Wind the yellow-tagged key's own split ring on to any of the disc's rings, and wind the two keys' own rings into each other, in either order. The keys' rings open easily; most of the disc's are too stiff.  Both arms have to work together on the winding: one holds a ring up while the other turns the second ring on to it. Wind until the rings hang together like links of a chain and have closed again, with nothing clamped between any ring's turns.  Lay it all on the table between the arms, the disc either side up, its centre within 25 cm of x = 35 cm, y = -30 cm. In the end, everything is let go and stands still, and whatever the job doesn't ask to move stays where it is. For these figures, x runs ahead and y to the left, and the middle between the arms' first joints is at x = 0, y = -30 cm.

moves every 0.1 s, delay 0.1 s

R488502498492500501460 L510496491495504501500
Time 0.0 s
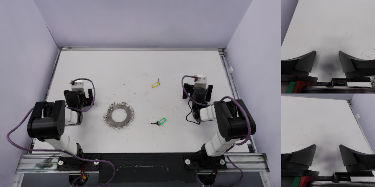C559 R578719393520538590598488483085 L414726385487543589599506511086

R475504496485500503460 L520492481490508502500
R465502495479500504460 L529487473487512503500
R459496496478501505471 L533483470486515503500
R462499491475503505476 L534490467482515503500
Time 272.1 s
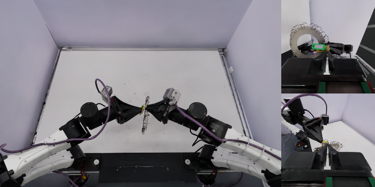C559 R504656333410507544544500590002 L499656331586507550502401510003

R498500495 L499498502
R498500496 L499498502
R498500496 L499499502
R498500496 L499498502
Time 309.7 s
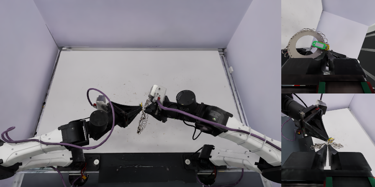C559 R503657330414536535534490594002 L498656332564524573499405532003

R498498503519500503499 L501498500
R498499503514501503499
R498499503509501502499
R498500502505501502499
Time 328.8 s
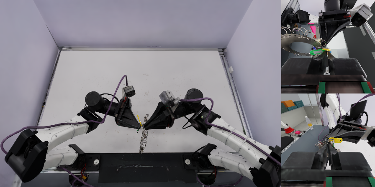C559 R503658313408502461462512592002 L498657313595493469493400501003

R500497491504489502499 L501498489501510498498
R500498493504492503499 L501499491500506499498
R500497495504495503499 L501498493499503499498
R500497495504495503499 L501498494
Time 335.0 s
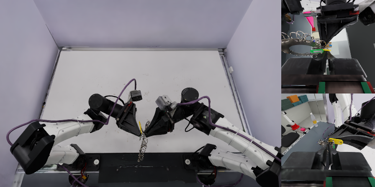C559 R503657306411508455457514589002 L498656306589492454491400499003

R501497497
R501498497
R501499497
R501499497
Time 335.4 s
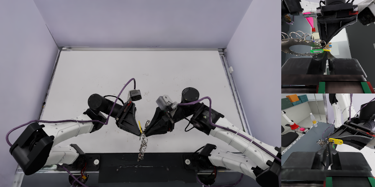C559 R503657306411508455456513589002 L498656306589492455490400499003

R501499497
R501499497
R501499497
R501499497
R501500497
R501500497
R501500497
R501500498
R501500498
R501500498
R501500498
R501499498
R501500498
L501502500500500500514
L501502500500500500512
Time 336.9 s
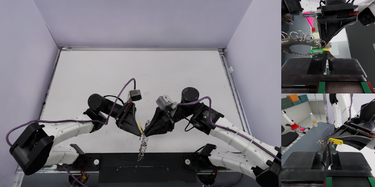C559 R503657306411508455456512589002 L498656306589492455491400500004

L501501500500500500510
R501502499 L502500504
R501504499 L502500506499497500500
R501504499 L503499506499497500500
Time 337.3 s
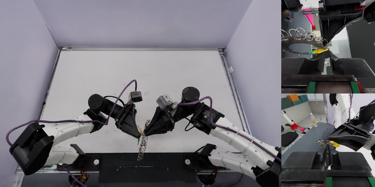C559 R503656306411507455456511589002 L498656304587493451491400499015

R501504499 L499500507499497500500
R501503499 L495500508499497499500
R501503499 L492500509
R501503499 L489500509
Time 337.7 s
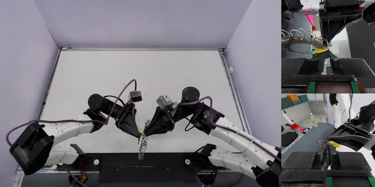C559 R503656306411507455456511589002 L497656306588493453491400499015

R501503499 L488501505
R501503499 L489501501
R501503499 L489501499
R501503499 L488501500
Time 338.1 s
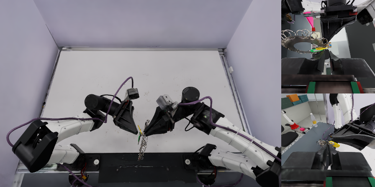C559 R503656306411507455456511589002 L495656308589492454491400500015

R501503499 L488502502
R500503499 L489502502
R500502500 L491502499
L493501498
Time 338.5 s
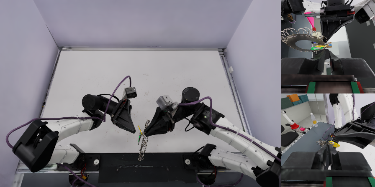C559 R503656305411507455456512589002 L493657309589493455492400499015

L494501497
L495500497
L495500498
L496498498
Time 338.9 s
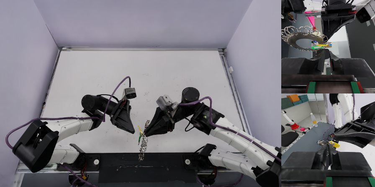C559 R503656305411508455456512589002 L492657309589494454493400500015

L498498499
hold
hold
hold
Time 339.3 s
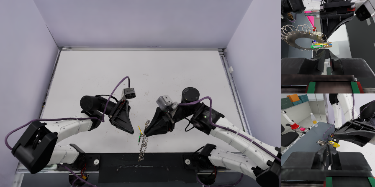C559 R503656305411508455456512589002 L492657308589493454492400498015

hold
R498500502500503500499 L498499502499496503500
R497500504500507500499 L496499504498493505500
R494499507500512500499 L493498506496489509500
R493498509500516501499 L494500509493487512500
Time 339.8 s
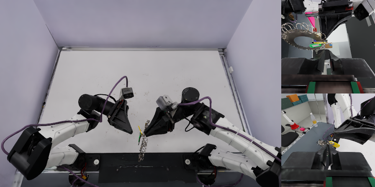C559 R503657306410508456457513590002 L490655308590495457493400497015

R491495510500519501499 L497503515488485515500
R489495511500520502499 L498502518486483517500
R487493515501522502499 L496503518484482518500
R487494517501523502499 L494504515483483518500
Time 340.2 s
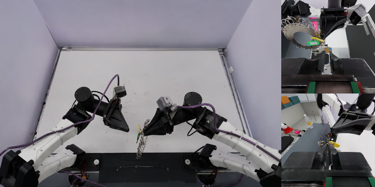C559 R502657307405509469470514595002 L488653310595502470503400502015

R487492519501525502499 L493504512482483518500
R488492519501525503499 L492504510482484517500
R488492520501526503499 L492501509482484516500
R489492521501527503499 L492499509482484515500
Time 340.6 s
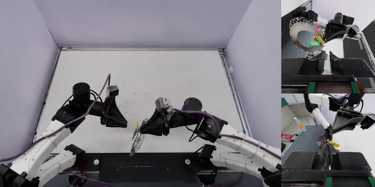C559 R498657309401510489490513599002 L485653315598515488517404521015

R489491522501527503499 L492498509481484514500
R490490523501528503499 L492497508481483514500
R490488524501528504499 L493497508480483513500
R490486525501528504499 L493496508480482512500
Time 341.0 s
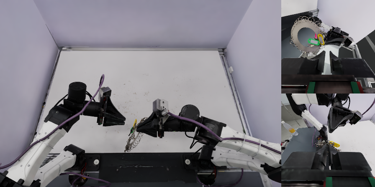C559 R494659312401512508510512599002 L483653318596527501524411540015

R490485525500527505499 L493496509480482510500
R491481524501526506499 L494496509480482509500
R494475521501521508499 L495495507484487507500
R494470519502520510499 L496494506486488506500
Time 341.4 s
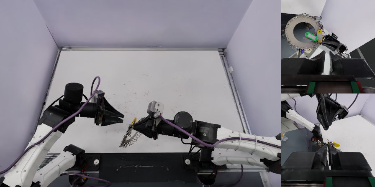C559 R492663315405518526529511595002 L482653320592537512524422558015

R493465518502519511499 L497494506487488505500
R492463515503517512499 L497494506488489504500
R492461514502516513499 L497493505488489504500
R493461514502516514499 L497492505489490503500
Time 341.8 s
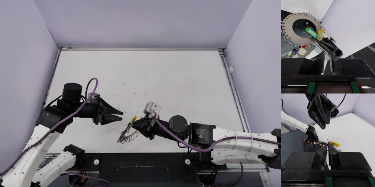C559 R491664318410519538540508591002 L480653323588544518520430569015

R494461511502512514499 L498492502492493502500
R495461508502509514499 L500493500495496501500
R497462507501507513499 L501493498497499501500
R497462505501505513499 L501491497
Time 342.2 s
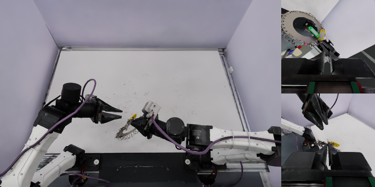C559 R490664320413518545547507588002 L480654324586547521517435574015

R497463503501504513499 L502491497
R496465502501503512499 L502491497
R497469501501503511499 L502492497
R497476501501502509499 L501496498
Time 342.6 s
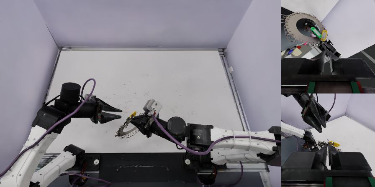C559 R490659321413513547548509587002 L480651323586547521517435574015

R499488501500501505499
R500497501
hold
R500502500
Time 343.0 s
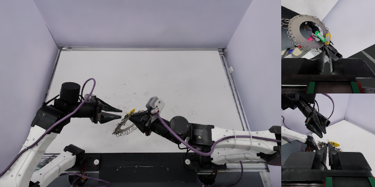C559 R489654321413507548549512586002 L480651323586547521517435574015

R500502500
R500502500
R500502500
R500502500
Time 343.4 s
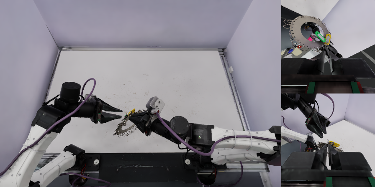C559 R489654321413507548549512586002 L480651323586547521517435574015

R500502500
R500502500
R500502500
R500503499
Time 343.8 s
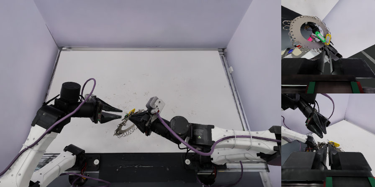C559 R489654321413507548549512586002 L480651323586547521517435574015

R500503499
R500503499
R500502500
hold
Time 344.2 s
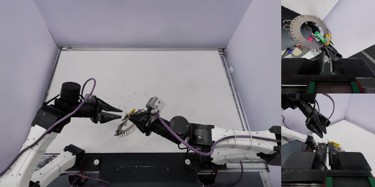C559 R489654321413508548549512587002 L480651323586547521517435574015

hold
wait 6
L503503501
L506505502
L506506502
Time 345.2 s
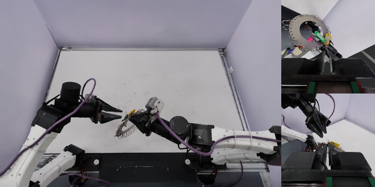C559 R489655321412508548548512587002 L480651323586547520518435574015

L507508506
L507512509499496501500
L506514509498496501500
L505515510498496502500
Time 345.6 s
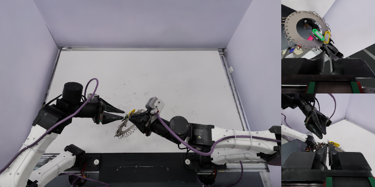C559 R489655321412508548548512587002 L483650321587545518519434572015

L505514511498495502500
L505514510498496502500
L504514509499496502500
L502513509498496502500
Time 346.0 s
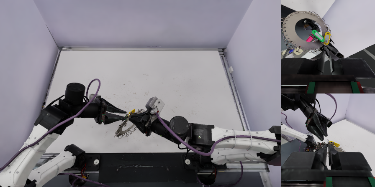C559 R489655321412508548548512587002 L484651322588545518519433572015

L501512509498496502500
L501512508498496502500
L501512508498496502500
L501511506498497502500
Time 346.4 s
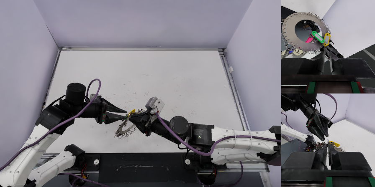C559 R489655321412508548548512587002 L484652323587545519518434573015

L500507505
L500503503
hold
hold
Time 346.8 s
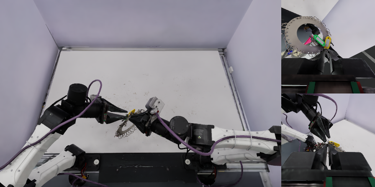C559 R489655321412508548548512587002 L485654324586547521518435574015

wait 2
L500501499
L500501498
L500501498500500500486
L500500498500500500486
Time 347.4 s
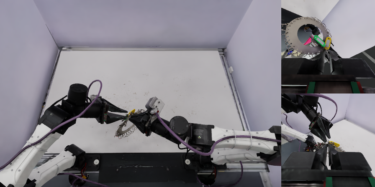C559 R489655321413508548548512587002 L485655324586547520518435574008

L500500498500500500493
hold
hold
hold
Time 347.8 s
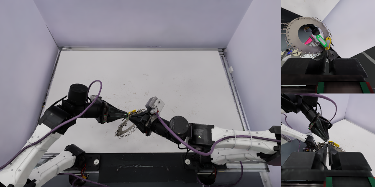C559 R489655321413508548549512586002 L485655324586547521517436575004

hold
hold
hold
hold
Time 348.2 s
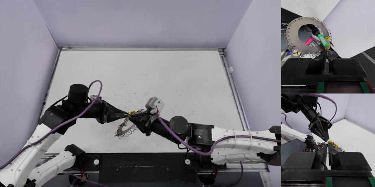C559 R489655321413509548549512586002 L485655324586547521517436574004

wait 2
R499498500501502501499 L499499500506500499497
R499498500501504501499 L498497500511499499497
R498497501501506502499 L498496501516498498497
R499495501501508502499 L498494501519497498497
R499495503501508503499 L498493503521497497497
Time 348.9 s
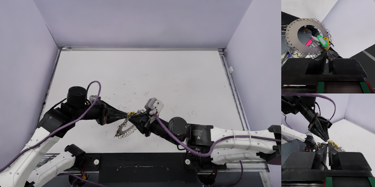C559 R488655320413509549550511586002 L484655324586545526515430570004

R500494504501508503499 L499492503521496496497
R501493504501508503499 L499490504522496496497
R502493505501508503499 L499489503522496495497
R502493505501508503499 L500489503522496495497
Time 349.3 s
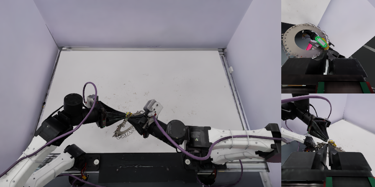C559 R488655320415507552553511584002 L483655323586536537510418557004

R502493506501508503499 L499489504522495494497
R503492505502507503499 L500488503522495494497
R503492505502507503499 L500488503522495494497
R503491505502506503499 L500487503522495494497
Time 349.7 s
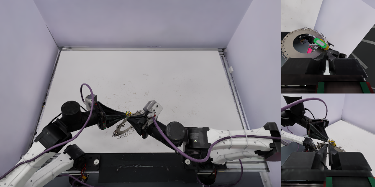C559 R487655320417506556556511582002 L483654324585523547502409540004

R503491505502505503499 L499486502522495494497
R503491505502504503499 L499487502518497496497
R503492504501504503499 L499488501513498498497
R503493504501504503499 L500490501509499499497
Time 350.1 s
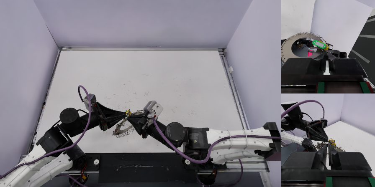C559 R487654321418505557557510582002 L483653324584512553497404528004

R503494503501504502499 L500491500507500499497
R502496503501503502499 L499493500506500500497
R502497502500503501499 L499494499505500500497
R502498502 L499495499504500500497
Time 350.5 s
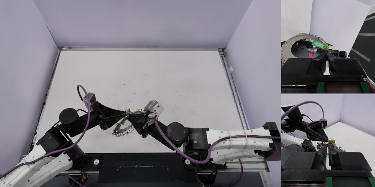C559 R488653321418503558558511581002 L483652324584510554496403524004

R502499502 L499496499
R502499502 L499497499
R502500502 L499498500
R502500503 L500498500
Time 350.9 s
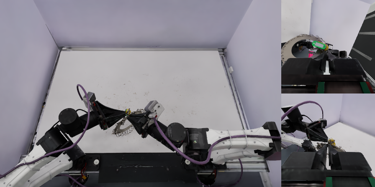C559 R487652321419502558558511581002 L483651324584509554496402522004

R502500503
R502501503
R502501502
R502501502
R502501502
R502501502
R502501502
R502501502
R502502502
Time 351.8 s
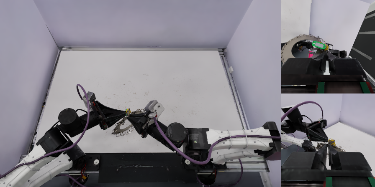C559 R488652321419502559558511580002 L483651324584508554496402521004

R501502501
R501502501
R501502501
R501502501
R501501501
R503501498502496499499 L501499497503503499497
R504500496503492500499 L502497494507505497497
R505500495503491500499 L502497493508505497497
R506500493504487499499 L503498490510508497497
R504503490505484499499 L503500488510510498497
R502506490505484498499 L504503489509510499497
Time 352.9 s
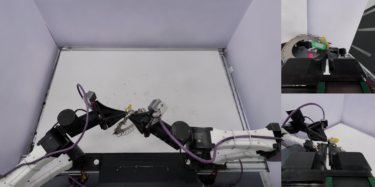C559 R489650320415501553553511584002 L484649323586502551493401516004

R501507491504488498499 L503504490507508499497
R501505493503491498499 L502502492506506499497
R500505494503493499499 L502502493505505500497
R498507494503493499499 L501505496503503500498
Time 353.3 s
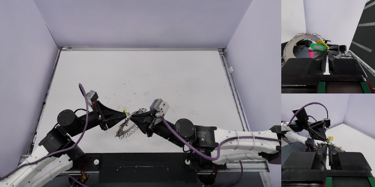C559 R490650319413500549548510587002 L484649321588499547492401512004

R497508494503494498499 L501506497502503501498
R497508494502494498499 L501506497
R497505494502495499499 L501503497
R497502495501495500499 L501500497
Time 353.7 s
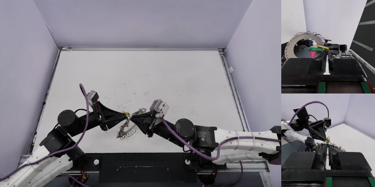C559 R491651319412501547547508588002 L484650321589499545493401511003

R497501495501496500499 L500500498
R497501496500497500499
R497501496
R497501497
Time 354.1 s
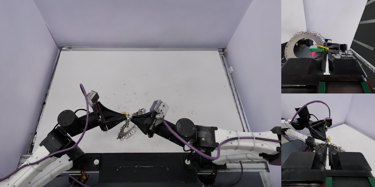C559 R491651319411501545545507589002 L484650320590499544494401510003

R498501497
R498501498
R498501498
R498501498
R498501498
R498501498
